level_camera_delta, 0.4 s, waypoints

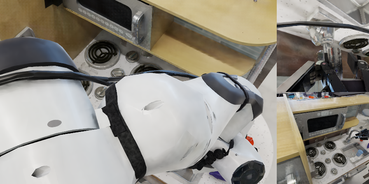R 172 781 399, -9 68 72, -99 -1 -11, 39. Camera 911, 0 86 51, 100 0 0

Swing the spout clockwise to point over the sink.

R468491493496510498501
